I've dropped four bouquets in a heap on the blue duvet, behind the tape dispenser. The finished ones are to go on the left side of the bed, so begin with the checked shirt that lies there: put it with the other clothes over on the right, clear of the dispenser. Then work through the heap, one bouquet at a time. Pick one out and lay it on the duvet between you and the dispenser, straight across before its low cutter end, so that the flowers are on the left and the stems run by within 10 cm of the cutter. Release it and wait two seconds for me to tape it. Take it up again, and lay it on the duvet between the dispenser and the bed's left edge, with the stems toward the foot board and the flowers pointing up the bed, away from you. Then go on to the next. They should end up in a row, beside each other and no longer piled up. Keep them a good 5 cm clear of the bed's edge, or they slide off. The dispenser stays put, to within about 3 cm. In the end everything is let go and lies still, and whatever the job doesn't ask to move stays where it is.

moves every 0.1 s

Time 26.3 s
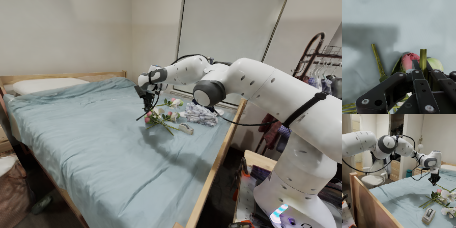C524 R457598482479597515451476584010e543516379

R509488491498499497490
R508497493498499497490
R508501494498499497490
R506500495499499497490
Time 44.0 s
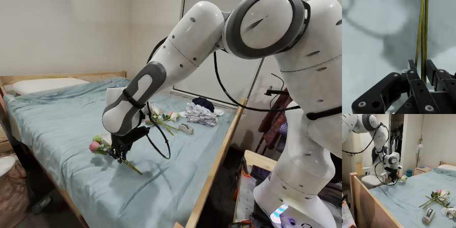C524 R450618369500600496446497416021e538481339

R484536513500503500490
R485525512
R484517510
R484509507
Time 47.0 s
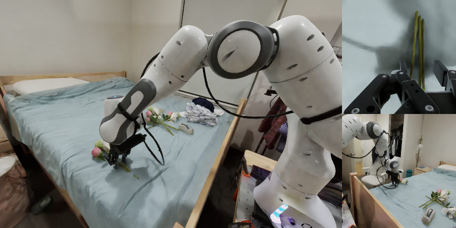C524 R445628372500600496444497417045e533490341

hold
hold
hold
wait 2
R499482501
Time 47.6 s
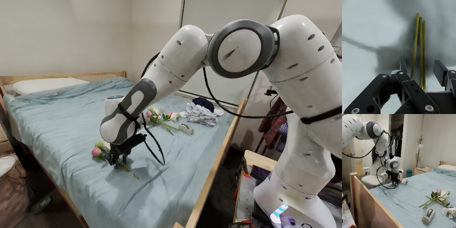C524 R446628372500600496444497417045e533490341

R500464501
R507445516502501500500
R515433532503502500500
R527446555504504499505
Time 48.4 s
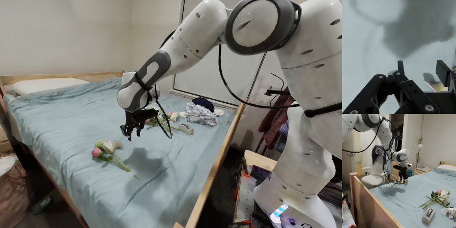C524 R458605402500600503437503423052e543477347

R534497585507506498500
R531495585508505498506
R528495587508505498500
R526495590508505498500
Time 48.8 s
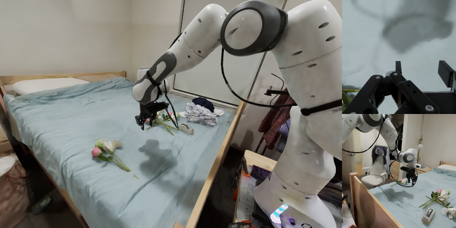C524 R471602428502600509431508428058e546477354

R524497592508505497500
R525499593508505496505
R524500594508505496505
R521502589508505496506
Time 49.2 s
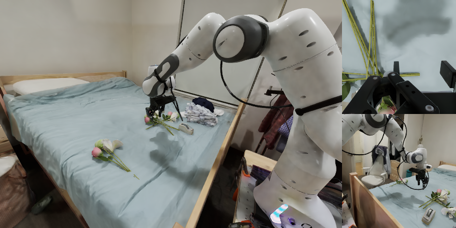C524 R480599450504599514427513433063e547480361

R518503583507505496500
R512505568506503496500
R506506555505502496500
R499507536504500497500
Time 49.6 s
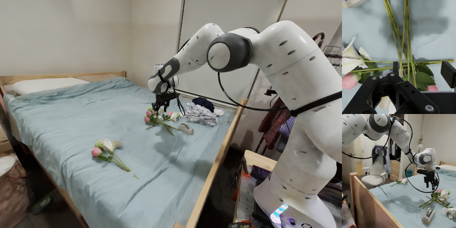C524 R489597472507598518423517439065e547487369

R494507522503499497500
R492507513503499498500
R492506510502499498500
R494506509502499498500
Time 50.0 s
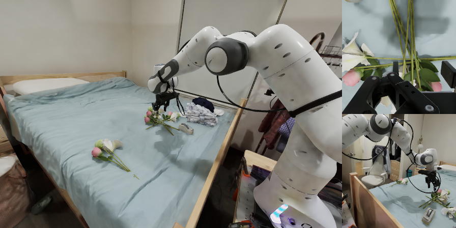C524 R488598474507598519423518439065e547489370

R494506509502499498500
R495506509
R496504507
R497501505
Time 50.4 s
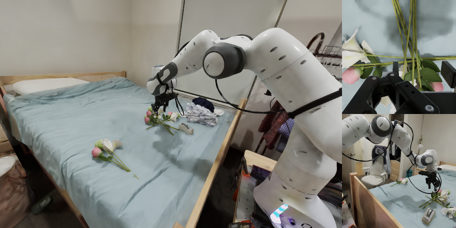C524 R487599475509597521424520438065e546492371

R498499502
R498498500
R499498498
R499499497
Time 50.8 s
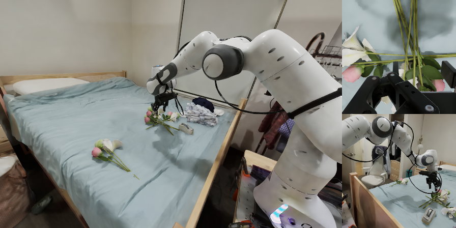C524 R487599477509597521424521439065e546493372

R500499497
R501499497
R501499498
R501499498
R501499498
R501499498
R501499498
R502499498
R502499498
R502499498
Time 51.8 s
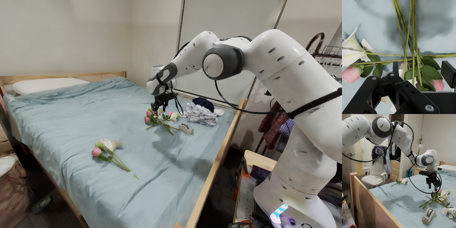C524 R486599476509597521424520439065e546493372

R501499498
hold
hold
hold
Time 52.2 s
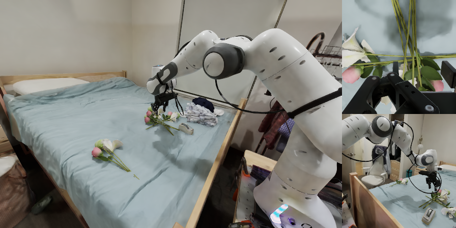C524 R487599476509597521424520439065e546492372

hold
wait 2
R500515500506502494500
R501529499512504488500
R503547504514504486500
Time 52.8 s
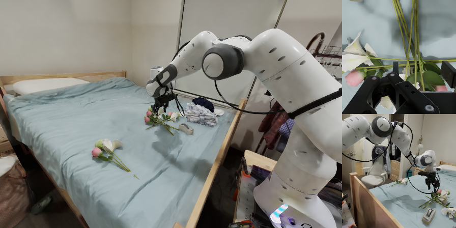C524 R488602474515596524424527441065e544494371

R503561511514503487500
R504557517511502492500
R505547524509501496500
R504531526507500498500
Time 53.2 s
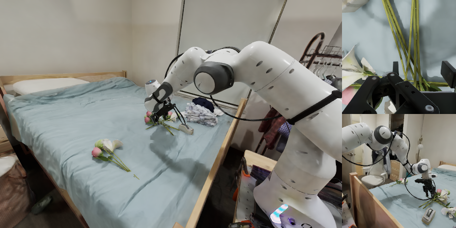C524 R492619474525592530425537446065e539504369

R502520523505499499500
R497510519504499500500
R494505516504499501500
R492503514504499501460
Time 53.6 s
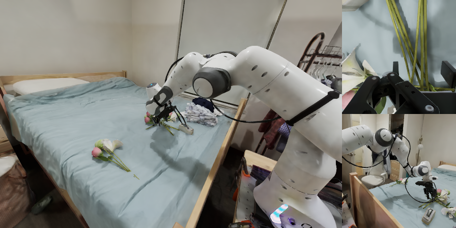C524 R493622476525592531425539446065e539507370

R492503512504499501460
R493503512504499501460
R494504511503499500460
R495504510503499500460
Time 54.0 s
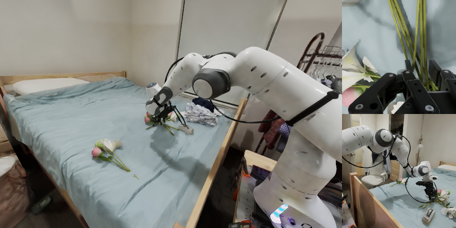C524 R492622478524591532425539446029e539508371

R496504507502499500469
R497503504501500500473
R498503501501500500473
R499503500500500500473
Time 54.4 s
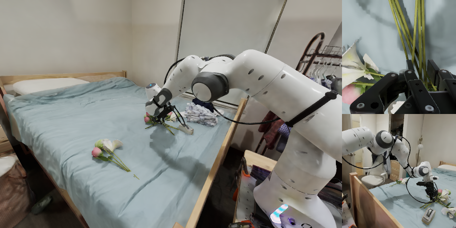C524 R491622480525591534426540447027e538510371

R500503498
R500502498
R500502498
R501502498
R501502497
R500502497
R500502497
R500501497
R500501497
R500501498
R500501498
R500501498
R500482498
R500463498
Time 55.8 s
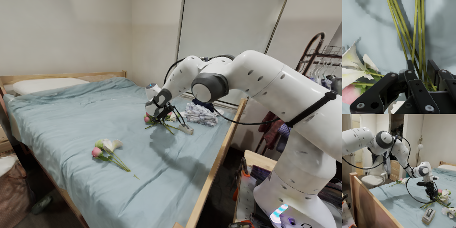C524 R491622480524591535425540447026e538510371

R501440497
R502421496
R506421493
R509429490496500499490
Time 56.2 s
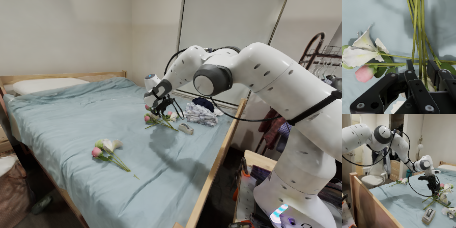C524 R488605482523590537424540448026e539503369

R511452488496500498490
R513472488497500498490
R513485489497499497490
R512490491497499497490
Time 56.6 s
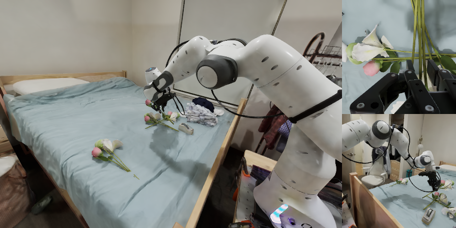C524 R489599481523591535424539448026e540498368

R511490492498499497490
R509488494498499498490
R508487494
R507488495
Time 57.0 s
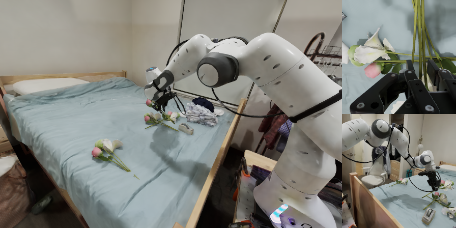C524 R491597480524591534425539447026e541496367

R504492496
R502497497
hold
R499504500
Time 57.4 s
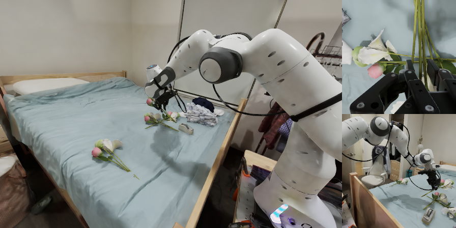C524 R492595479524591533425539447026e542493366

R498504501
R498502503
R497502503
R497502503
R497501503
R498501504
R498501504
R498501504
R498501504
R498501504
R498501503
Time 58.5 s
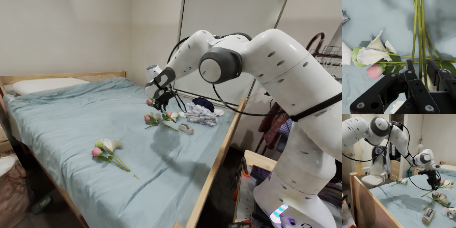C524 R492595479524591533425539447026e542494366

R499501502
hold
hold
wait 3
R511502492499491500490
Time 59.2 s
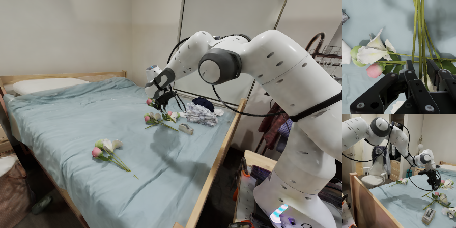C524 R491596479524591534425539447026e542494367

R521504485498482500490
R540507470495468499490
R555506455492459498490
R565504443490454498490
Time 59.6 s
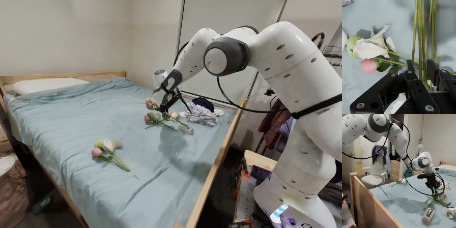C524 R499600478515591540446541426026e546486366

R569501435489451498490
R570499432489450497490
R569498431490449497490
R568498433492449496490
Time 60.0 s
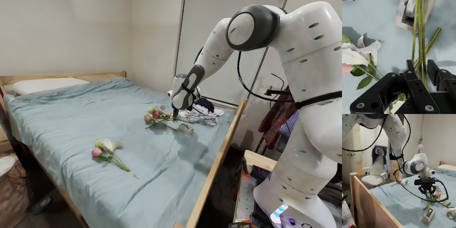C524 R517604465500594534490534407026e562471367

R567498435493449496490
R567499437495449495490
R567500439496449495490
R568501441498449494490
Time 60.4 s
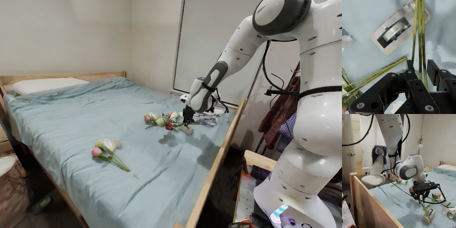C524 R533606453489596527534529410026e579463370

R568502442499449493490
R564513446500453493490
R558524449501457493490
R540537459501470495490
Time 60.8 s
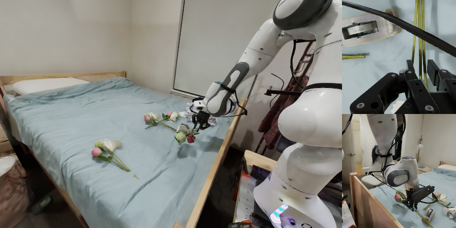C524 R553610440484597519576525440026e597460372

R522546469500481497490
R508543479499490499490
R502539486499494499490
R503531491499497499490
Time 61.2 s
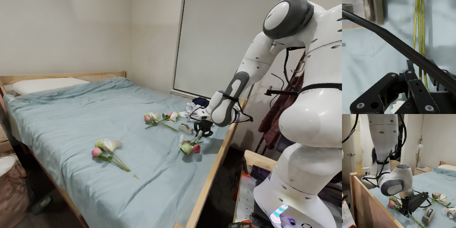C524 R555621435482597517582524448026e596465378

R505526495
R507518496
R507512497
R508507496500498498530
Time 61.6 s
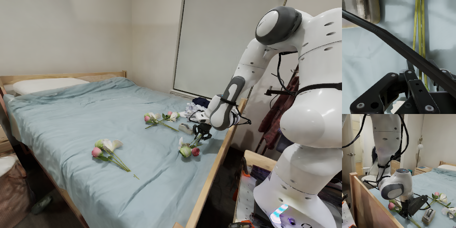C524 R555625435482597517582524448026e594468382

R508504496500498498530
R508504495500499498530
R508504494500499498521
R507503494500499498512
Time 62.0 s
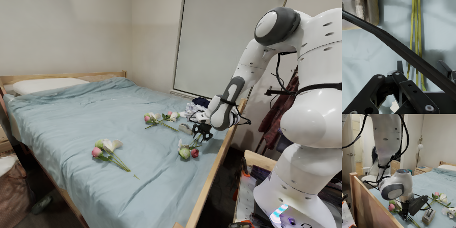C524 R556626435483597517583524449055e593469382

R505502493
R503501494
R502500496
hold
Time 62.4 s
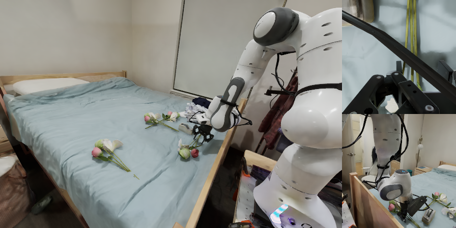C524 R557626434483597517583523450056e592469382

hold
hold
hold
hold
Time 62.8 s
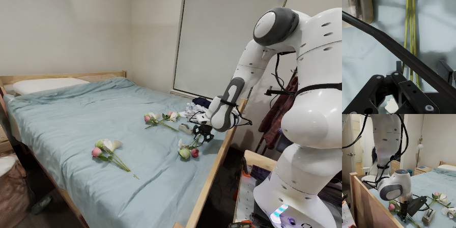C524 R557626434483597517583523450056e592469382

hold
hold
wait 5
R500485500
R500472500
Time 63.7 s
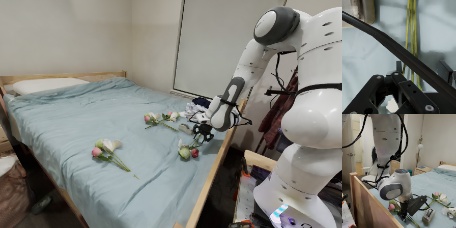C524 R556625434483597518583524450056e593467380

R501451500
R504436499498500499500
R513440508492499492500
R523451516487498485500
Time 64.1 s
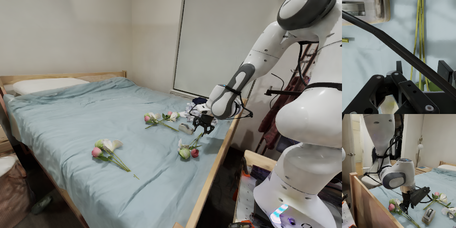C524 R556610435485598513584520449056e601459371

R523470521486497483500
R514485523486497486500
R504496517490498492500
R499503512493499497500
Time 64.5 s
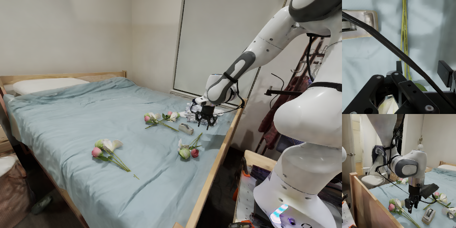C524 R562603440500600503587502451056e603456366

R497507507495500500500
R496507505496500500500
R496506505
R496504506
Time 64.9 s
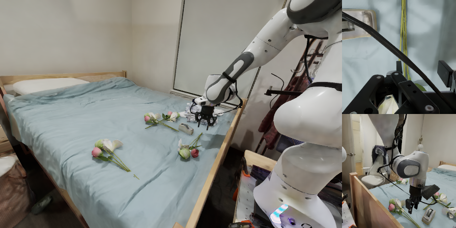C524 R562604440501600501587500451056e603457368

R496503506
R497502505
R499502502
hold
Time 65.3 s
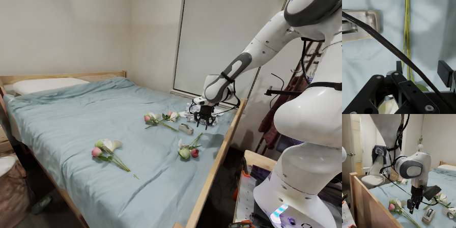C524 R560605441500600499587500450056e604458370

hold
R502499499
R502498500
R502498500
R502498500
R502499500
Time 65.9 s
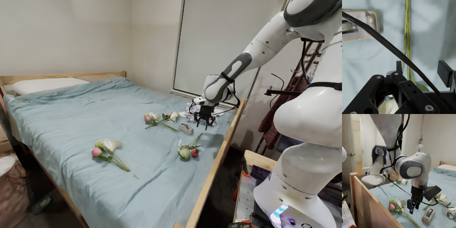C524 R560605442500600499587500450056e604458370

R502499499
R502499499
R502499499
R501499499
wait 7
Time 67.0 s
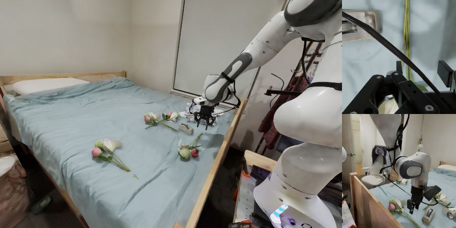C524 R561604442500600499587499451056e604458370

hold
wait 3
R494517501
R489534501501499501500
R487554502
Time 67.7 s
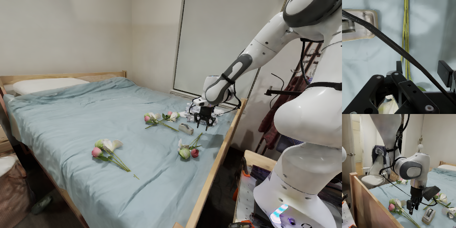C524 R561607441502600500588498452056e603460372

R485569503
R488567504
R491559507
R493546510
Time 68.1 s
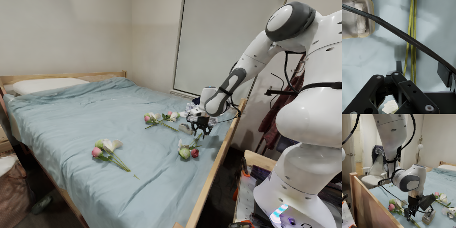C524 R559623439501600499588499453056e601468382

R495535511
R495524511
R495516510
R496511509501501500460
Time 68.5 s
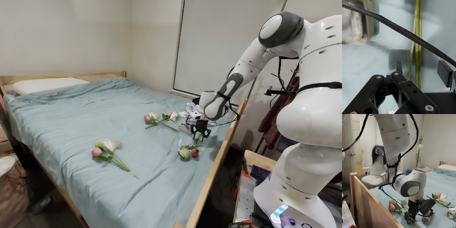C524 R558628440500600499588499452055e600472386

R496509508501500500460
R497509507501500500460
R498509505500500501460
R498508503500501501468
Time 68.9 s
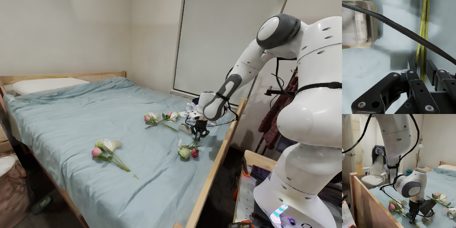C524 R558629441501600499588499452021e599473387

R499505502500501501478
R499503501500500501480
R499503501500500501481
R499503500500500501481
R499503500
R499503500
R499503500
R499503500
R499503500
R499503500
R499503500
R499503500
R499503500
R499503500
R499503500
R499503500
R499485500
R499468500
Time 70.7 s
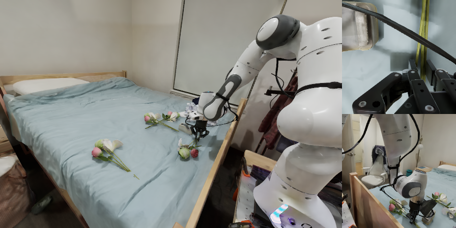C524 R558630442500600500588500452019e599473387

R483450492500509500490
R471436482499516499490
R454444467498526497490
R442458455498533496490
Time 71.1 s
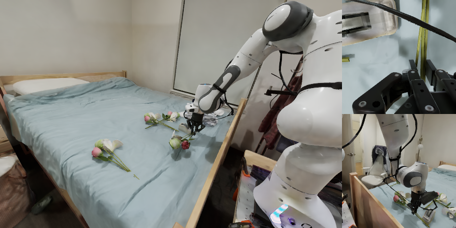C524 R546617441498600501577502436019e596467381

R435473448497538496490
R433484446497540497490
R436488451497541497490
R439489457497542496490
